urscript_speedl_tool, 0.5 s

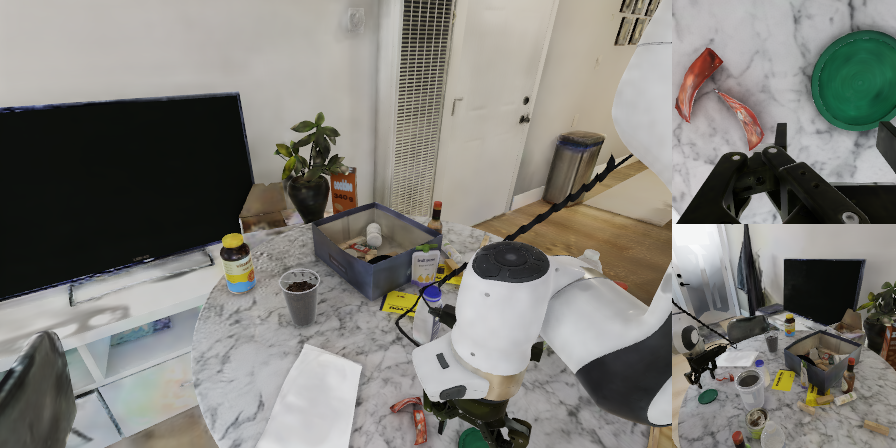R 187 532 293, 3 100 4, 80 0 -60, 68. Camera 583, -1 46 89, 100 2 0

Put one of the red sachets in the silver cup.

speedl(in_tool([0.002, -0.058, -0.009, 0.04, 0.08, -0.46]), a=5)
rq_move(123)
